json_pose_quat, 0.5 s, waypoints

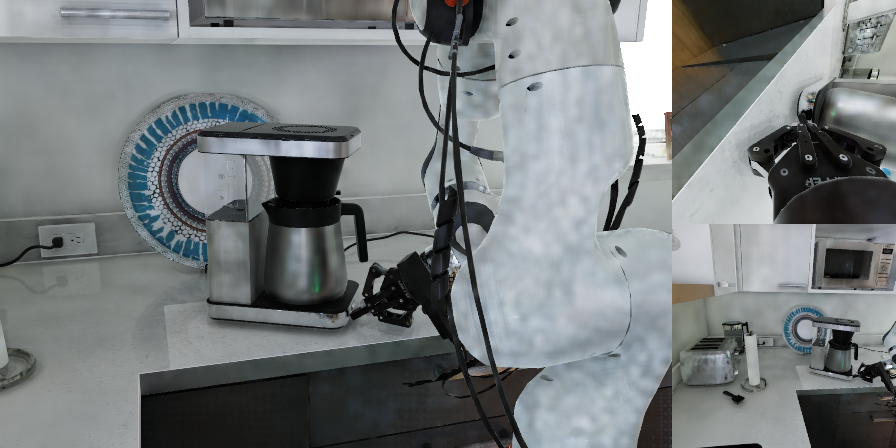R 487 -263 22, 75 34 -56, 51 24 83, 0. Camera -197 557 464, 65 -72 -25, -74 -67 0
{"arm": {"position": [0.487, -0.263, 0.022], "rotation": [0.257, 0.476, 0.745, 0.391], "gripper": 0.000}}

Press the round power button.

{"arm": {"position": [0.484, -0.266, 0.021], "rotation": [0.249, 0.481, 0.745, 0.389]}}
